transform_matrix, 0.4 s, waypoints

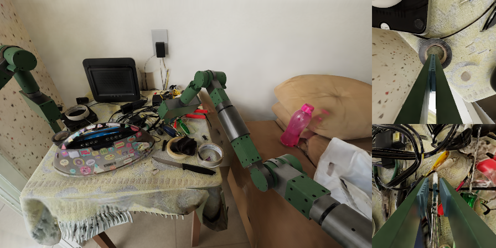R 744 79 26, 32 43 -84, 58 -80 -19, 18. L 647 504 58, 1 1 -100, -57 -82 -1, 0. Base. Head 0 40. Camera 135 1 509, 77 0 -64, 1 -100 0
right matrix: 0.752 0.576 0.322 0.744 0.426 -0.796 0.429 0.079 0.504 -0.185 -0.844 0.026; gripper: 0.018
left matrix: 0.822 -0.570 0.011 0.647 -0.570 -0.822 0.006 0.504 0.005 -0.011 -1.000 0.058; gripper: 0.000
base: 0.000 0.000 0.000
head: 0.000 0.696

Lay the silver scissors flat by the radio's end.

right matrix: 0.752 0.576 0.322 0.744 0.426 -0.796 0.429 0.079 0.503 -0.186 -0.844 0.019; gripper: 0.016
left matrix: 0.822 -0.569 0.012 0.648 -0.569 -0.822 0.006 0.504 0.006 -0.012 -1.000 0.059
